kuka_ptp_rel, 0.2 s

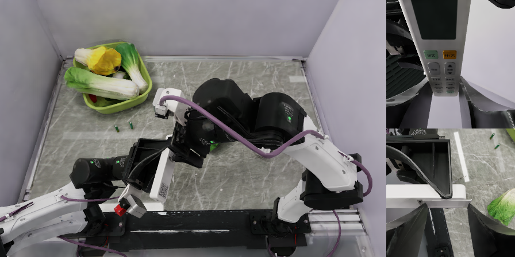R joints 72 90 128 -77 -3 -3, 93 27 416, 19 76 -62, 97 -22 2, 59. L joints -57 44 21 61 37 64, 87 45 400, -15 -86 49, -9 -48 -87, 35. Camera -186 11 961, 51 -3 -86, -2 -100 3

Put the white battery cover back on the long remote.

R: PTP_REL {A1 -0.09, A2 0.28, A3 0.15, A4 0.12, A5 0.15, A6 -0.05}
R: GRIP(74.3)
L: PTP_REL {A1 0.00, A2 0.01, A3 -0.01, A4 0.03, A5 0.20, A6 0.00}
L: GRIP(0.0)
